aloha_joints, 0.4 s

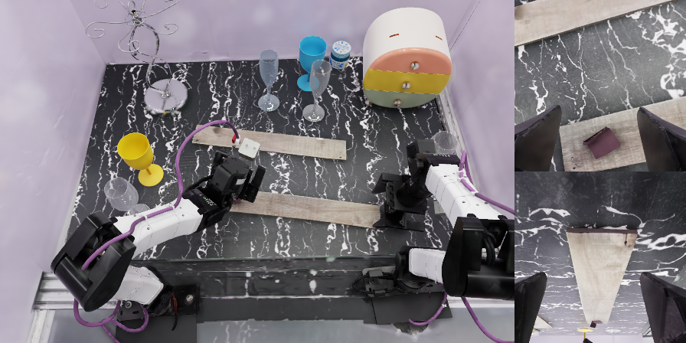R joints -9 69 37 -57 -8 92, 179 -275 49, 3 12 -99, -98 19 -1, 91. L joints -47 80 37 7 -22 -5, 291 84 85, 78 -29 -55, -43 -89 -15, 76. Camera -174 47 962, 47 -1 -88, -8 -100 -3
[-0.821, 1.395, 0.645, 0.115, -0.384, -0.084, 0.83, -0.156, 1.207, 0.646, -0.993, -0.139, 1.606, 0.99]

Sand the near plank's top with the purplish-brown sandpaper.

[-0.999, 1.372, 0.615, 0.062, -0.912, -0.529, 0.70, -0.159, 1.205, 0.643, -1.003, -0.146, 1.632, 1.00]
